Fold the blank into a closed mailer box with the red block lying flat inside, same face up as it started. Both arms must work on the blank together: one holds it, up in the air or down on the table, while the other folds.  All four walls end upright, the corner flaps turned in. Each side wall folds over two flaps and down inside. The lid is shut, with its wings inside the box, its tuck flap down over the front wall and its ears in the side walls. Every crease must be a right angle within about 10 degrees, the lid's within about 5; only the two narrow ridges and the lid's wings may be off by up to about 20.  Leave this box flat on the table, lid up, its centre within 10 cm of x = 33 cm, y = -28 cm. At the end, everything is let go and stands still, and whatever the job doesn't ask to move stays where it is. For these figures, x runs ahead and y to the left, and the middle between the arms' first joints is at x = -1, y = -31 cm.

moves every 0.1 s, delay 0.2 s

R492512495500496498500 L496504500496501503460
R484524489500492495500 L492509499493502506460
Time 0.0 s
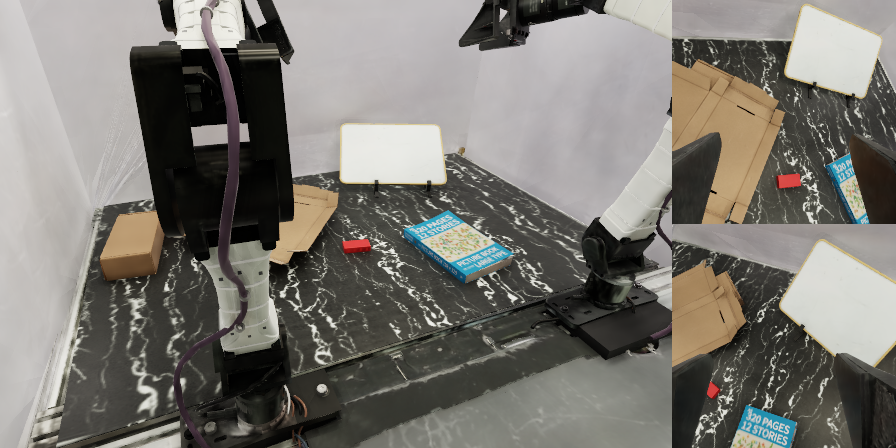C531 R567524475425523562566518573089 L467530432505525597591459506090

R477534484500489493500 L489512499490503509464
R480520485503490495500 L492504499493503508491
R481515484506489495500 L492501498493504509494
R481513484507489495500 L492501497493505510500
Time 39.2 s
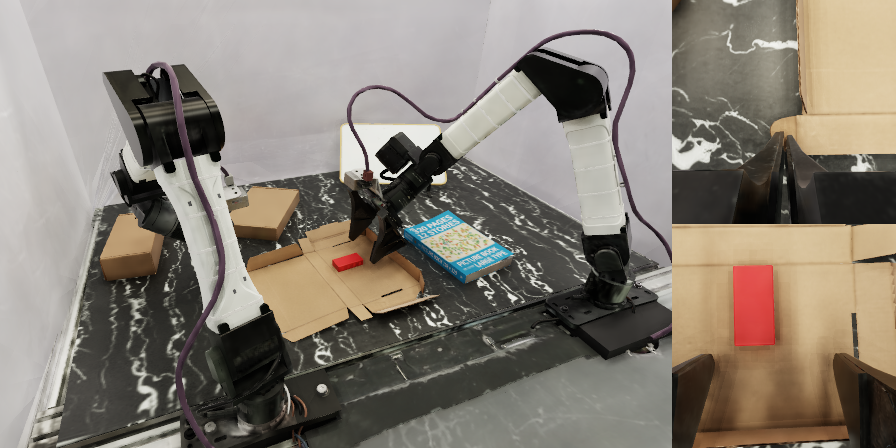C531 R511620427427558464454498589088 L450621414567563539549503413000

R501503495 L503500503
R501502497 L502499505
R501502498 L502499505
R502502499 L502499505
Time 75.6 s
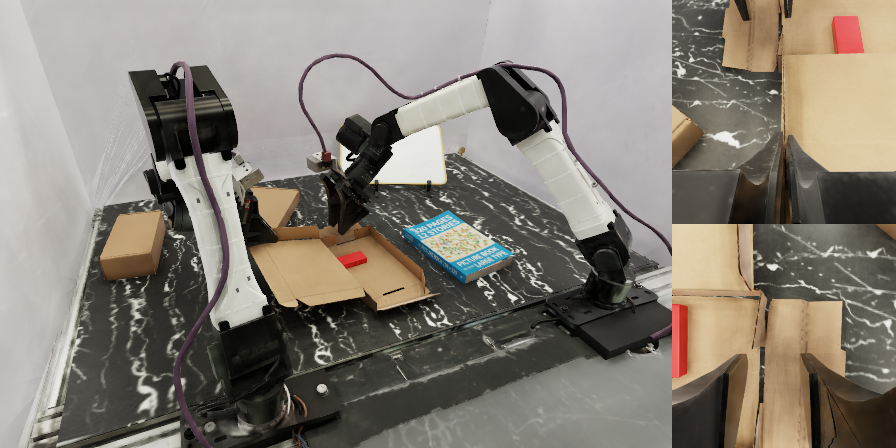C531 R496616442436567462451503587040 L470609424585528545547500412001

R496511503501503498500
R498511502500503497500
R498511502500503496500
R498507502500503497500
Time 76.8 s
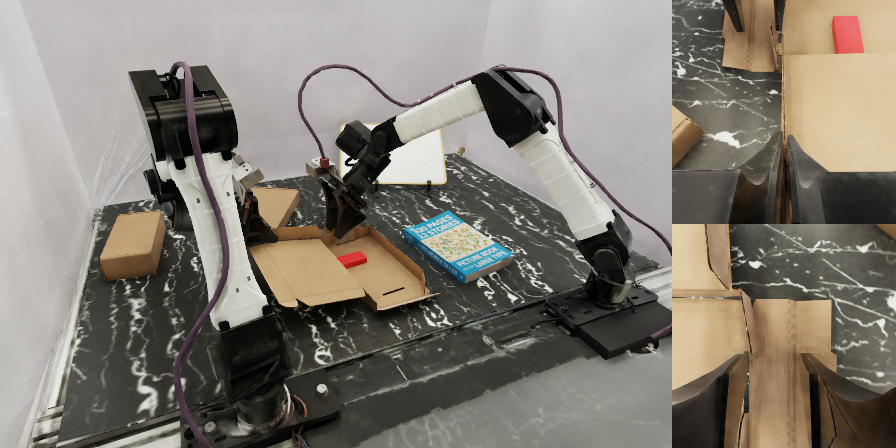C531 R496620445435566464454503589041 L470609424585528545547500412001

R496492511488499502500
R499505501486498497500
R498510501484498495500
R501510496486498495500
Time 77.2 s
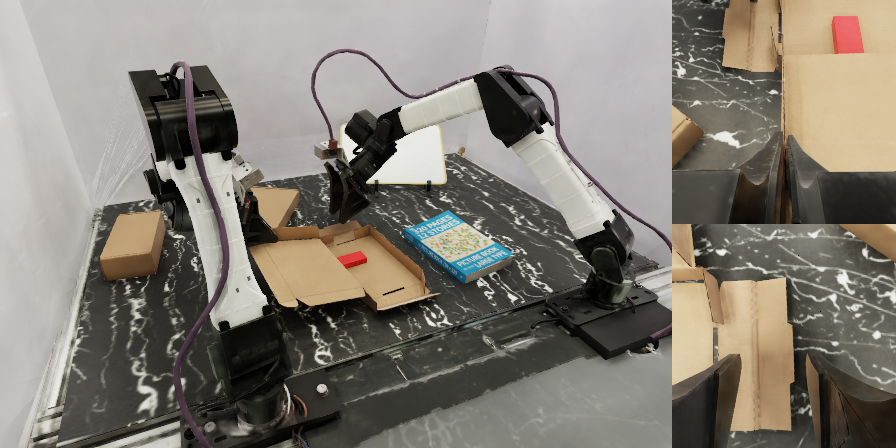C531 R496615455430560462456505590049 L470609424585528545547500412001

R507510494487499494500
R509510492488499493500
R506511493488499494500
R505511492490499494500
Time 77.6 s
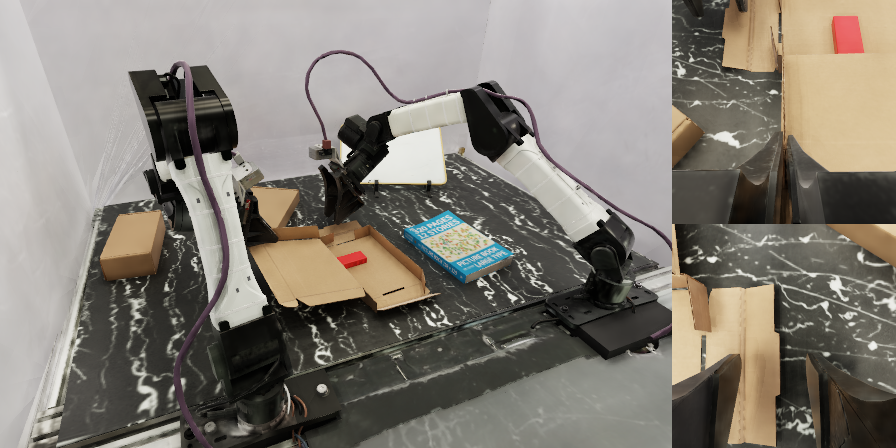C531 R494617457431558456455514588049 L470609424585528545547500412001

R507513489491499494500
R509513489493499495500
R507510490495499497500
R506508492496499498500
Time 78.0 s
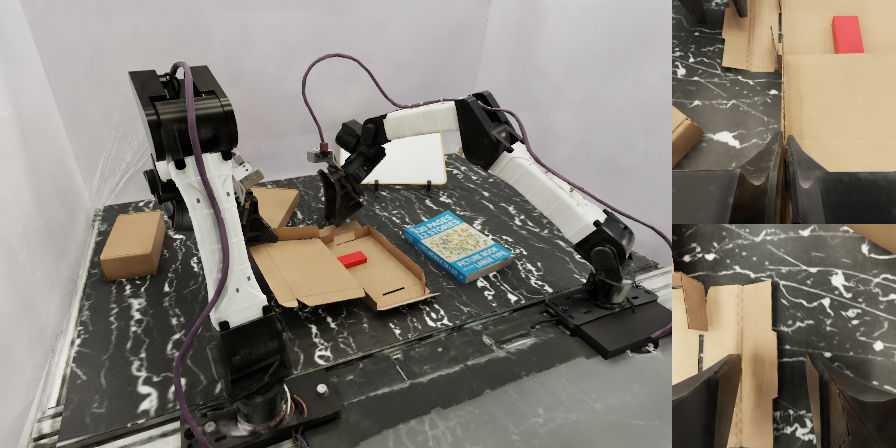C531 R494620457433557452455520587049 L470609424585528545547500412001

R506508492496500497500
R506508493496500497500
R506508493496500497500
R505507493496500497500
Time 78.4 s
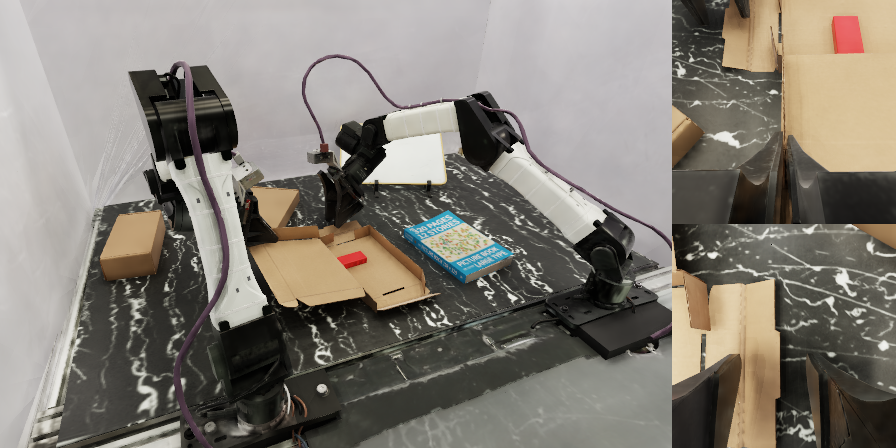C531 R494620456434557452455521587049 L470609424585528545547500412001

R505506493496500498500
R504505495497500498500
R503503496
R502501498
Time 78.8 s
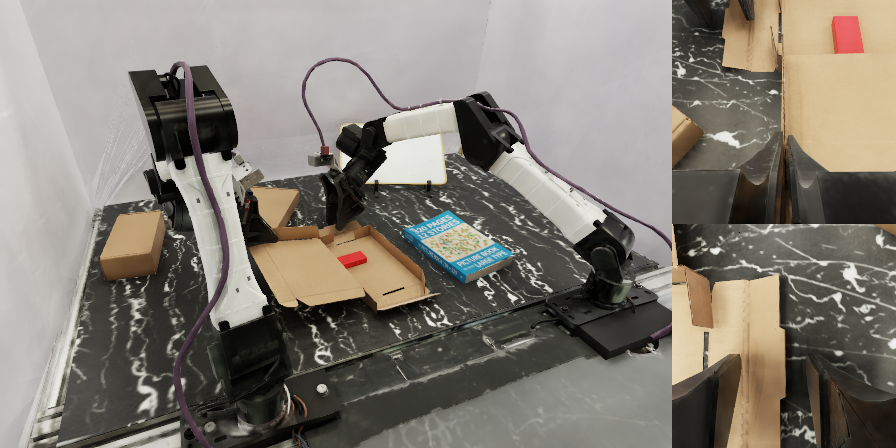C531 R495621455434557450455523586049 L470609424585528545547500412001

R502501498
R502501498
R501501498
R501501499
hold
R494501495
R486502491
R487501492
R484502489
R482502487
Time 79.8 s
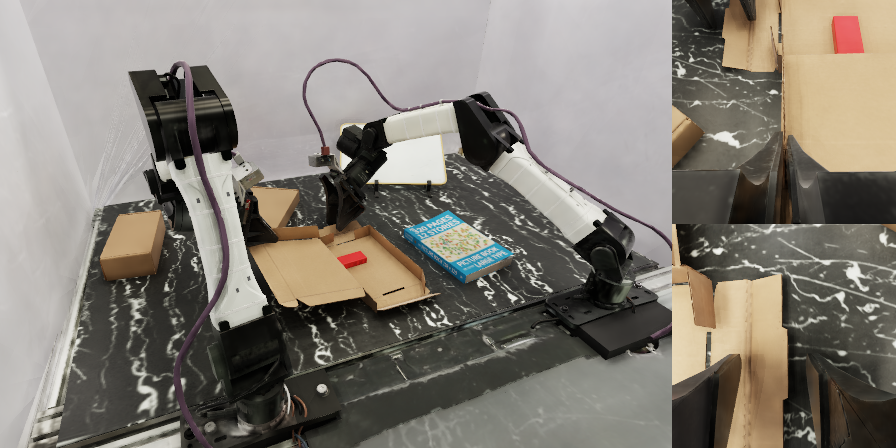C531 R495621455434556450455525586049 L470609424585528545547500412001

R484503490
R487503491
R492503493503500501500
R495502494504500501500
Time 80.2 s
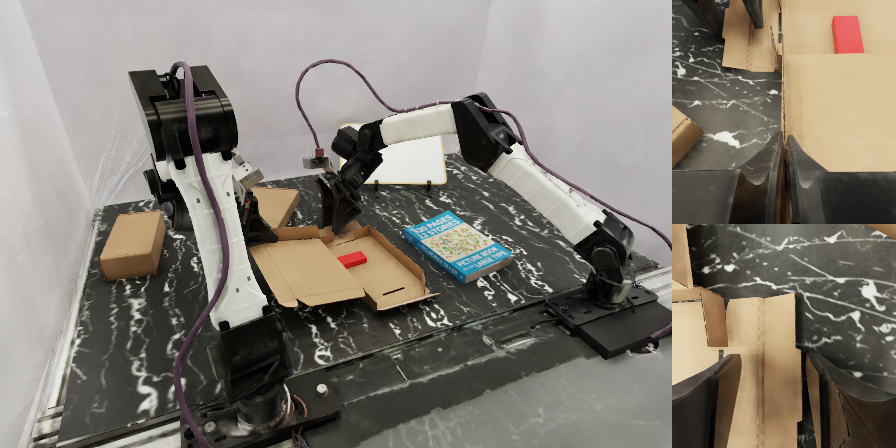C531 R493621451435556448456527585049 L470609424585528545547500412001

R497501493505500501500
R498499491506500501500
R498498490507500501500
R497497490507500501500
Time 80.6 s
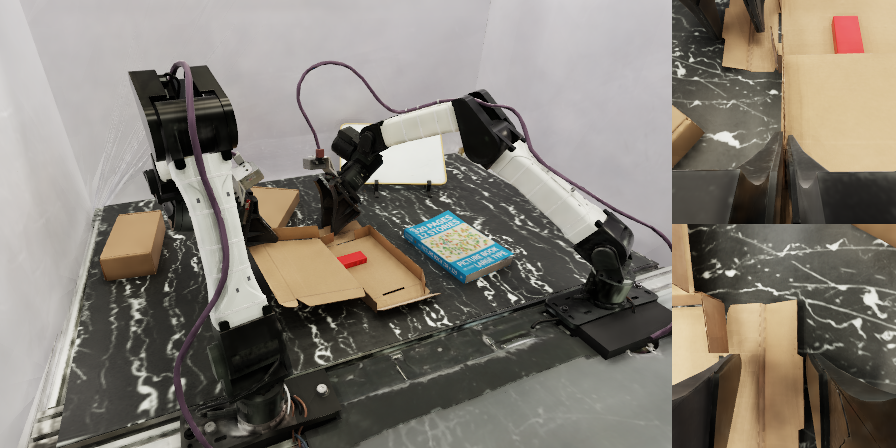C531 R492621450434555449455525586049 L470609424585528545547500412001

R496496493507501501500
R496496493506501501500
R496495493506500501500
R496495493504500500500
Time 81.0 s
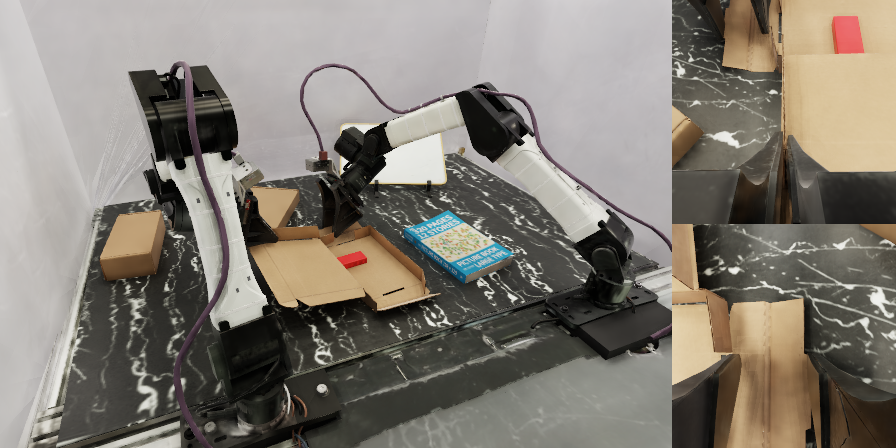C531 R493622449432556452454519587049 L470609423585528545547499412001

R496494493503500499500
R496494493
R496494493
R497495493
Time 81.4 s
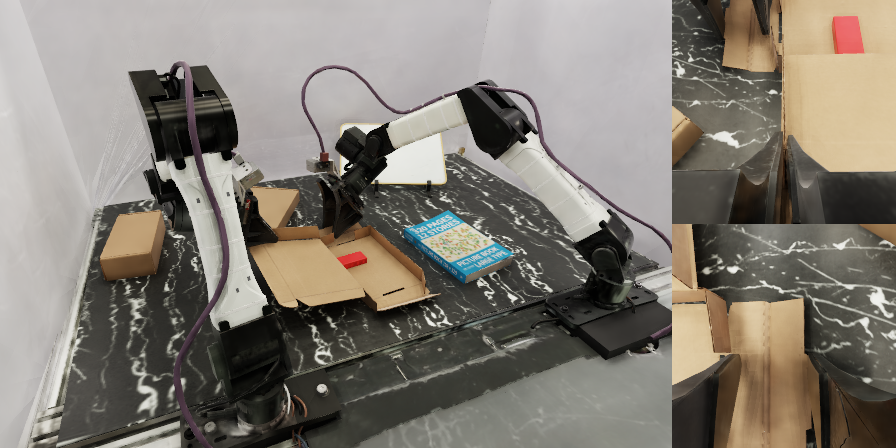C531 R493622449432556454455517587049 L470609423585528545547499412001

R497494493
R498494494
R498494495
R498494497
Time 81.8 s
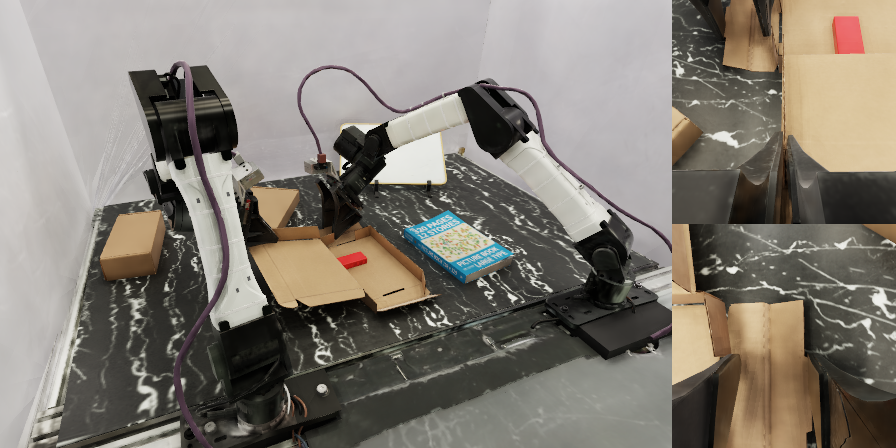C531 R493622448433559456456516588049 L470609423585529545547499412001

R498495498
R498495500
R499495505500500503500
R499495508501501503500
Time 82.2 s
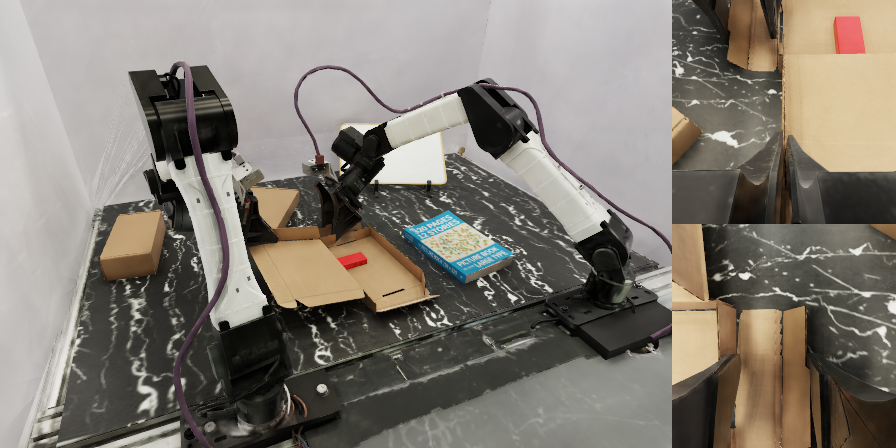C531 R493622445434560454455518587050 L470610423585529545547499412001

R499496509502501503500
R499496509502501503500
R498496508502501503500
R498497507502500502500
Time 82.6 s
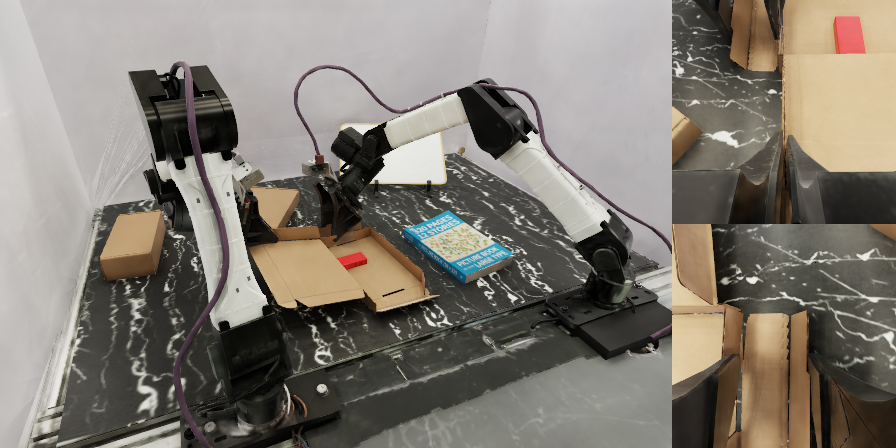C531 R492622444434559453454519587050 L470610423585529545547499412001

R499497506
R500498505
R499498504
R498498503
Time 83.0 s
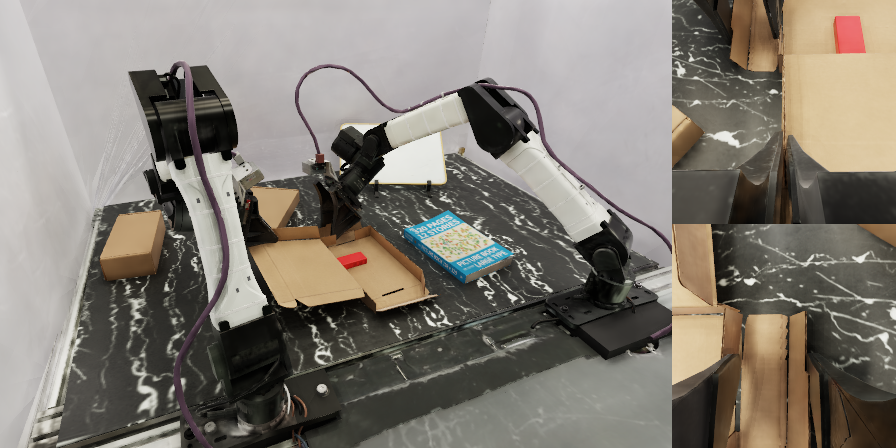C531 R492621445434558453454518587050 L470610423585529545547500412001

R498498502
R498498501
R498499501
hold
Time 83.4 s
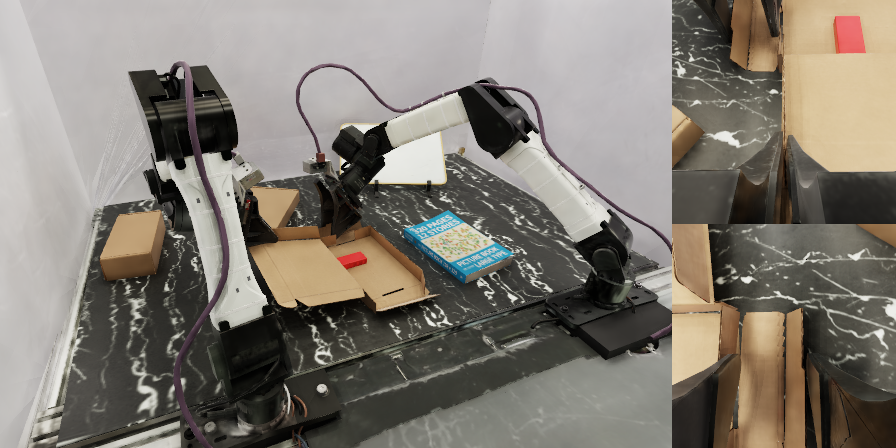C531 R492621446433558453455518587050 L470610424585529545547500412001

hold
R501503499
R502504498
R502504498
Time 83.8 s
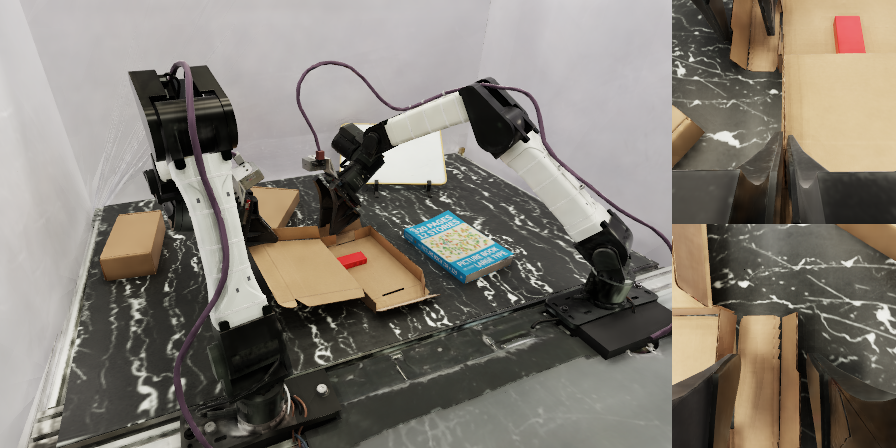C531 R491620446432558454454516587050 L470610424585529545547500412001

R502505500501500499490
R502505502502500498490
R503506503503500498472
R504506505504500497479
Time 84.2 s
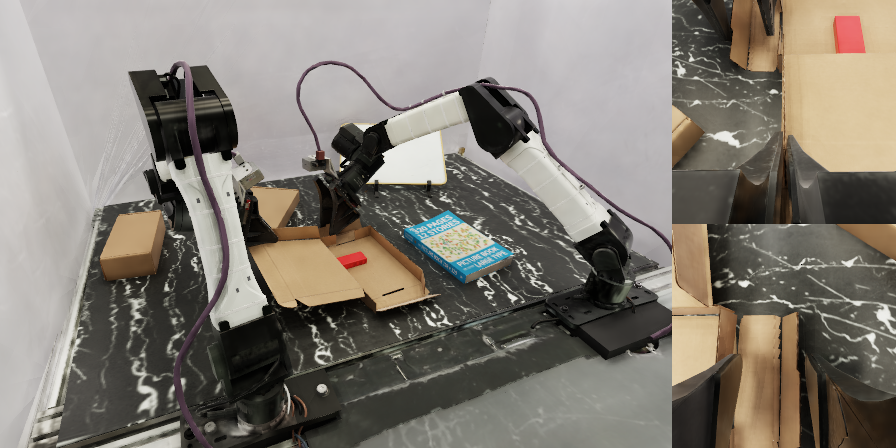C531 R491620446433558454454516587044 L470610424585529545547500412001

R503506505505501498465
R503506505504501498479
R503505505504501498487
R504505502502501498500
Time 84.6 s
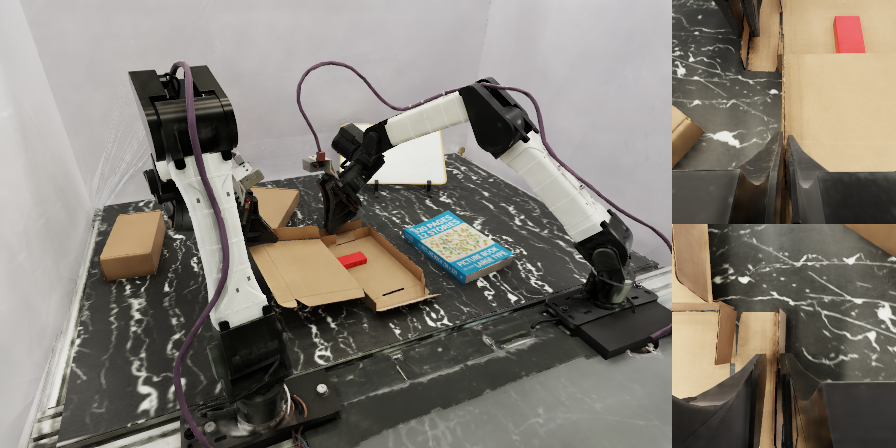C531 R492620447433559455453514587007 L470610423585529545547499412001

R504505502502501498500
R505505502503501498500
R505505502502501498499
R505505501502501498499
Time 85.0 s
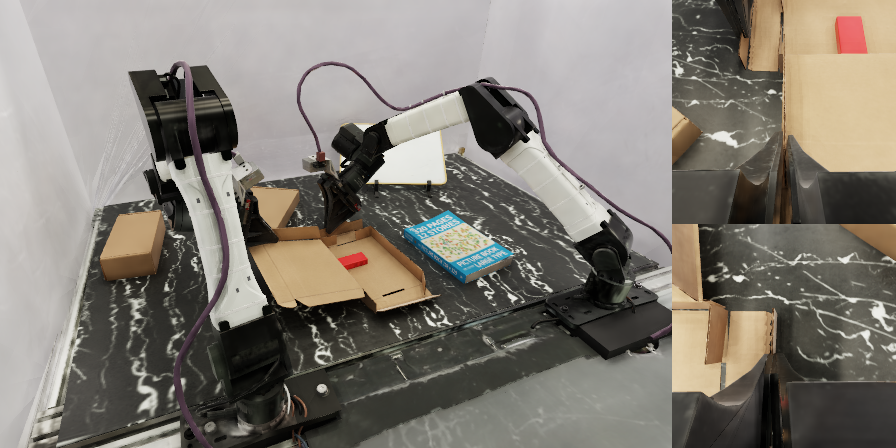C531 R492620447433559455453513587002 L470609423585529545547499412001

R505505501
R504504501
R504503501
R503503500
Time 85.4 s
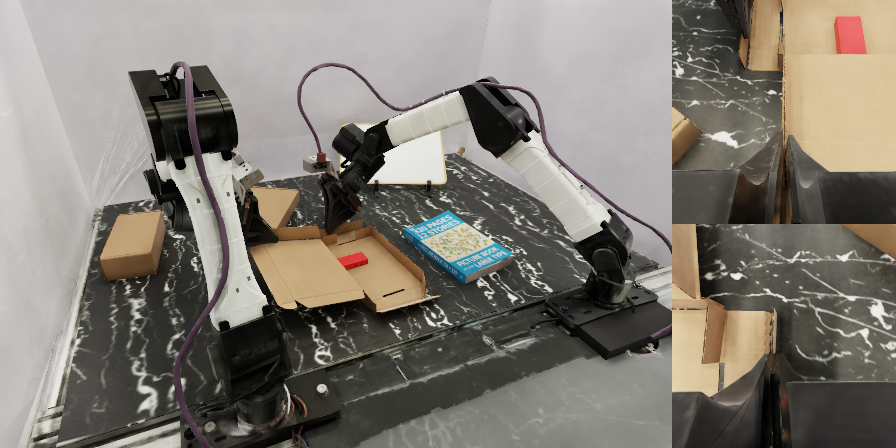C531 R492621448433560456453511588002 L470609423585528545547499412001

R503503500
R503503499
R502503499
R502503499
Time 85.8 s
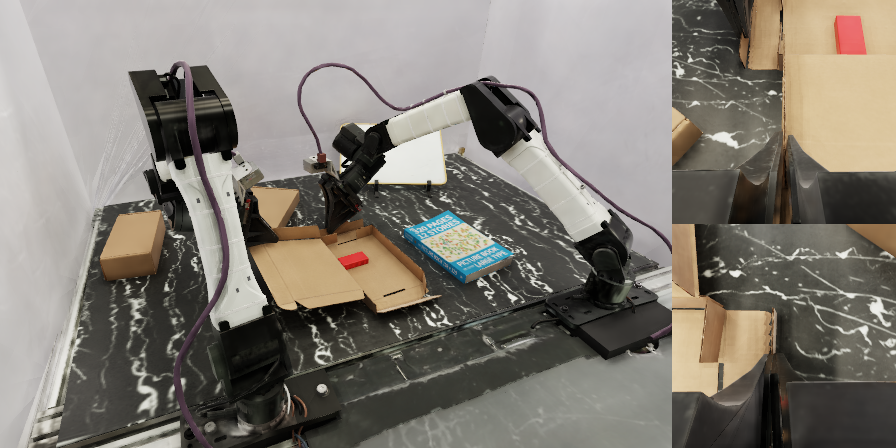C531 R492621448433560457453511588002 L470609423585528545547499412001

R502503499
R502503499
R501503499
R501503500
R501502500
R501502500
R500502500
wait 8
R500496499501500499499
R500490498503500499499
R501485495504500499499
R502479491505500498499
R503475488506500499499
R503472484506499500499
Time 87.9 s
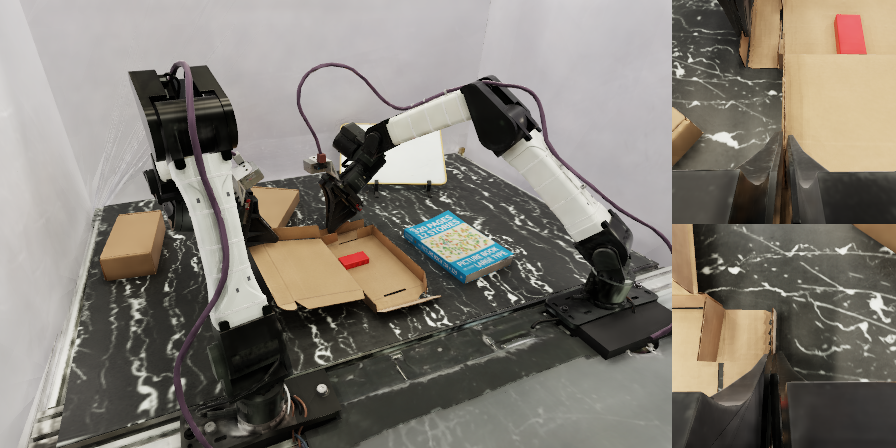C531 R493621448434562459454510588001 L470609423585528545547499412001

R502473481505498501499
R500475479504497502499
R498481478502497502499
R498486480501497502499
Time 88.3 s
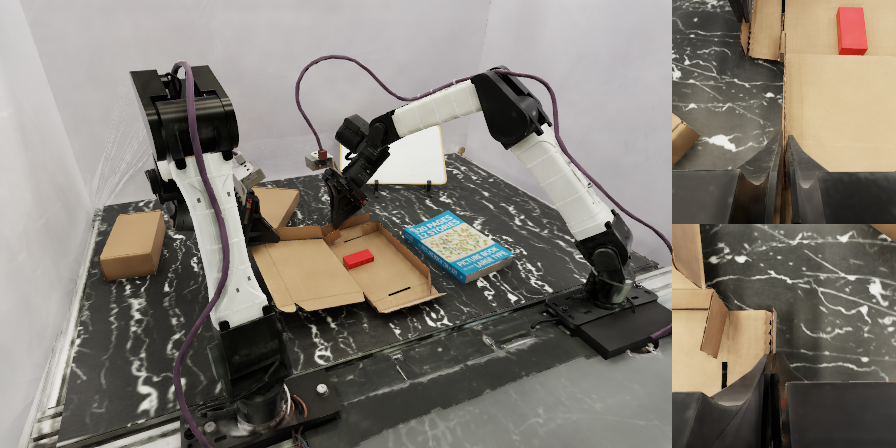C531 R496617448435567465456505590001 L471609423585528544546498411001

R499490480
R500492481500498501499
R501492480 L500498501
R501492481 L500498501
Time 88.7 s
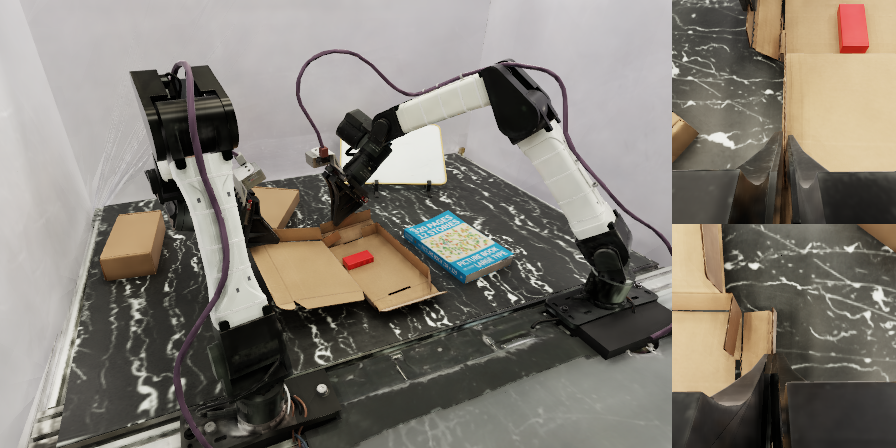C531 R496614445435568466456502590001 L471610423585530544546498411001

R500493482 L500498501
R499495484 L500497501
R499497485 L500497501
R499497485 L501497500
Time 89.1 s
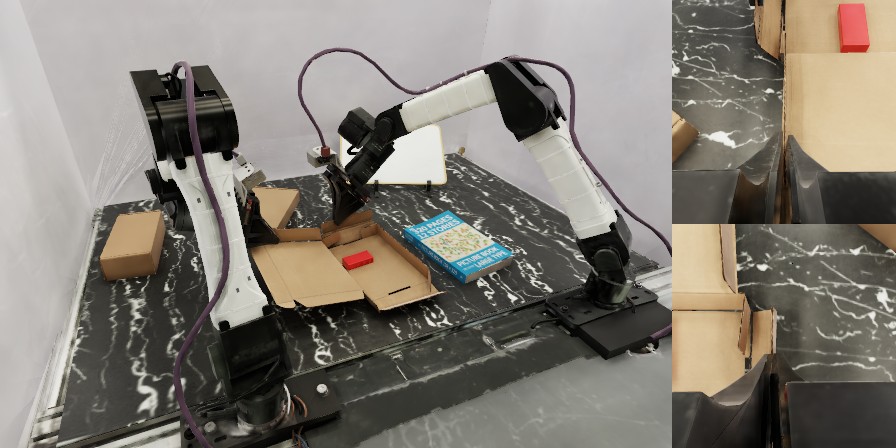C531 R497613443435568467455500590001 L471610423585530544546499411001

R499497485 L501497500
R499497485 L501497500
R499497486498498500499 L501498500
R498497486 L501498500
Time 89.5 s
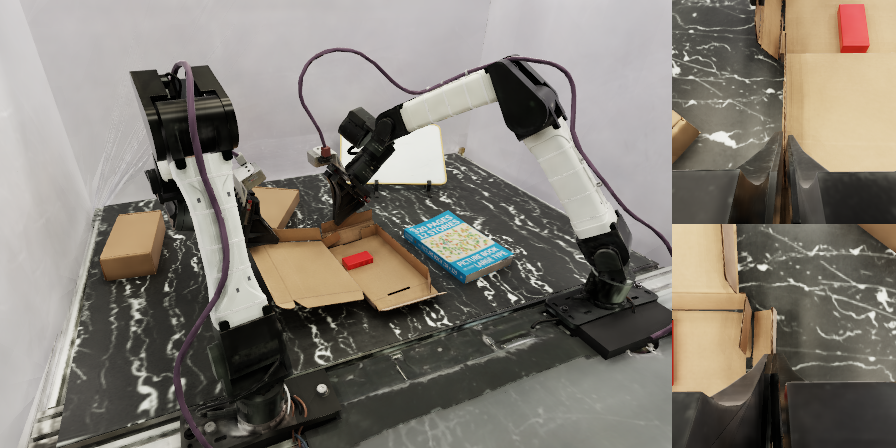C531 R497613443434568468456500590001 L471610423585530544546499411001

R498499488 L501498500
R497500491 L501498500
R498501493 L502498500
R498502495 L502498500
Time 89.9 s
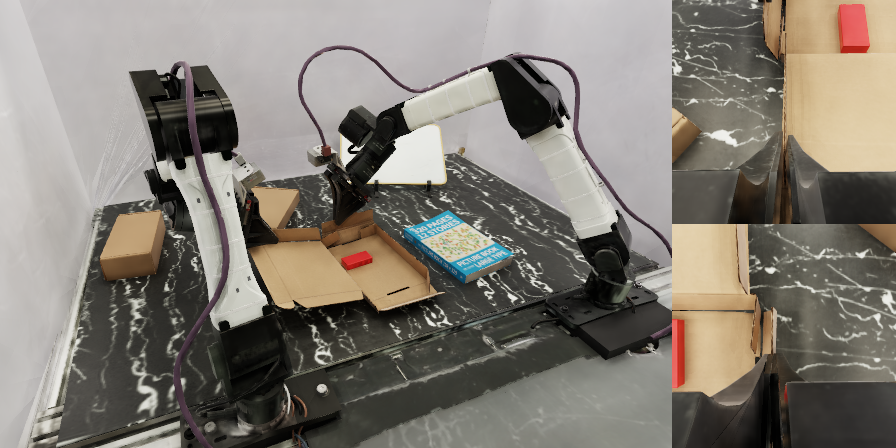C531 R497612442435569467455500590001 L470610423585530544547499412001

R498502495 L502498500
R498502495 L502498500
R498502495 L502498500
R498502495 L502498500
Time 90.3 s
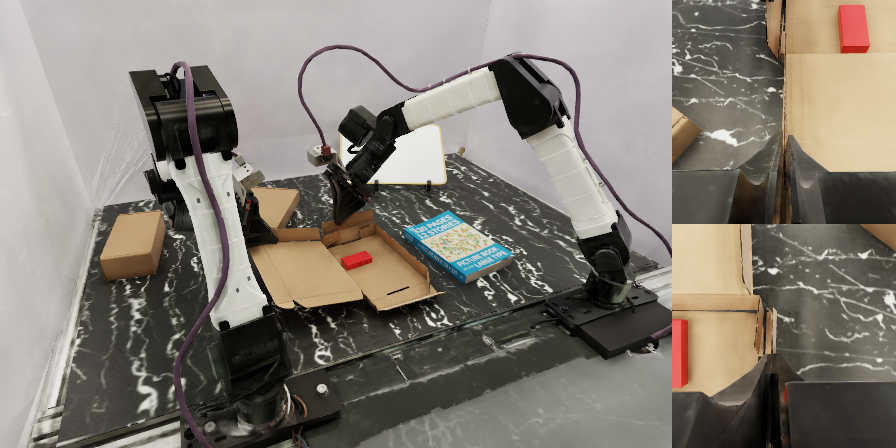C531 R497612441435569467456500590001 L470610423585530544547499412001

R498501498 L502498500
R495497507501500503499 L502500499
R494496510502500504499 L502501498
R494496510502500504499 L501501499
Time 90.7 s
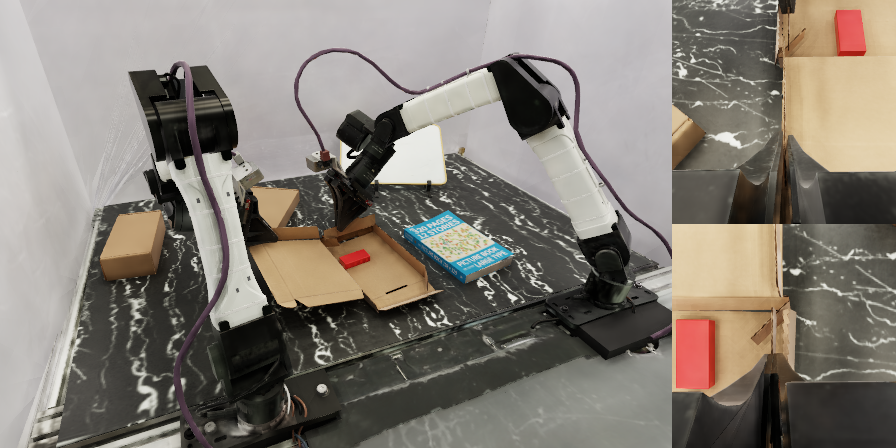C531 R498613437438570464454505589001 L470609424585528545547500412001

R495496510502500504499
R495496510502500504499
R495496509502500503499
R495496509503501503499
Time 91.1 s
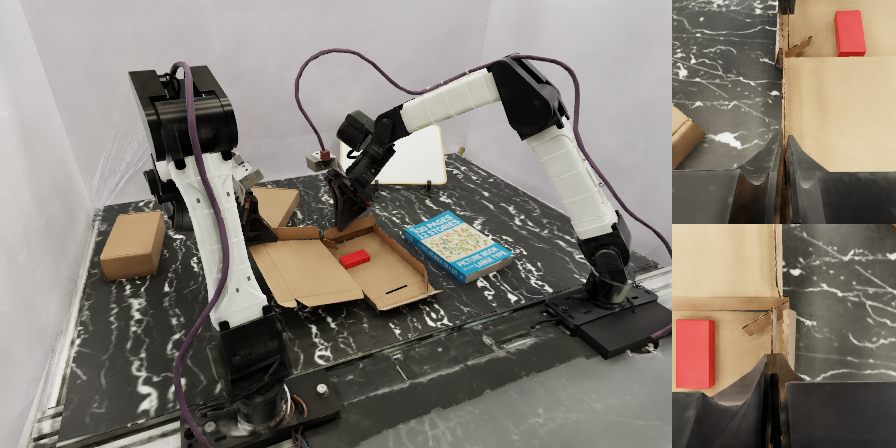C531 R498613437438569463454506589001 L470609424585528545547500412001

R495496508503501502499
R496496506503500502499 L500501498
R497497504503500501499
R498497503 L500501498
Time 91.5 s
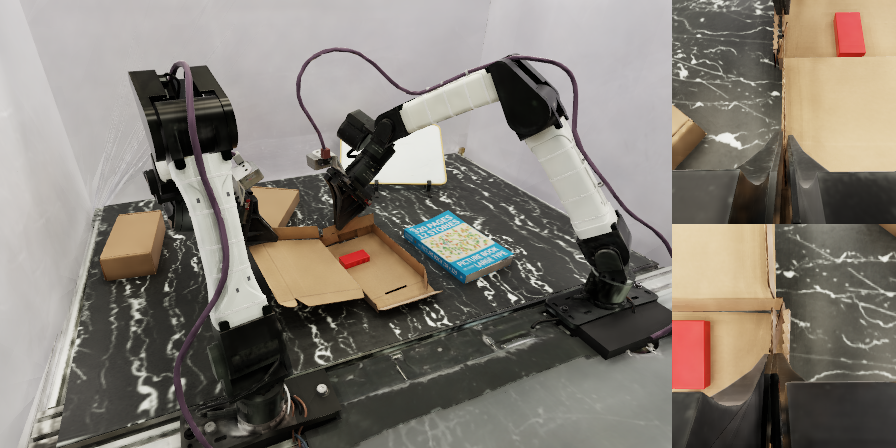C531 R497613439437568463454505589001 L470609424585528545547500412001

R499498502 L500501498
R499498502
R500498501
hold
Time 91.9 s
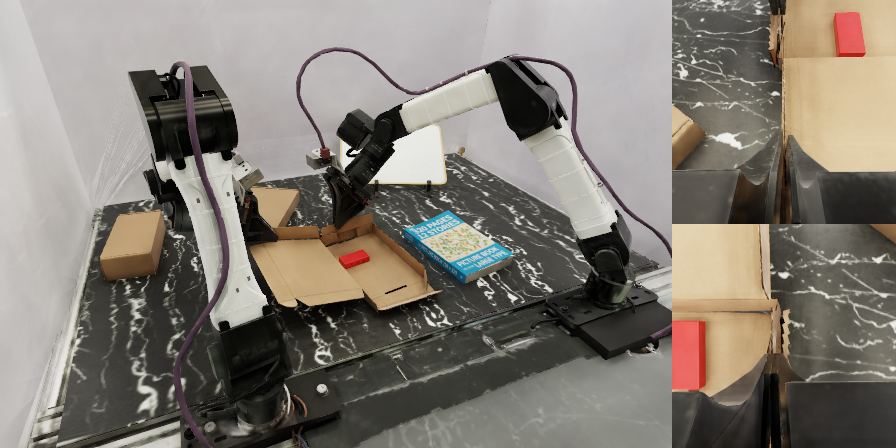C531 R497613439436568464454504589001 L470609424585528545547500412001

hold
R501498499
R501498499
hold
